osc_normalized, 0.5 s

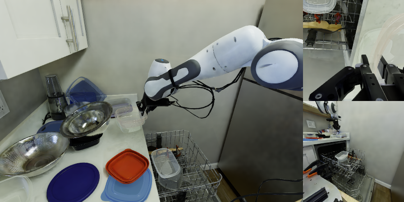R 662 342 118, 29 17 -94, -9 99 15, 20. Camera -81 528 551, 87 -27 -42, -29 -96 2

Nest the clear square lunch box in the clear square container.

[0.189, -0.016, -0.008, -0.001, -0.041, 0.025, 1.00]
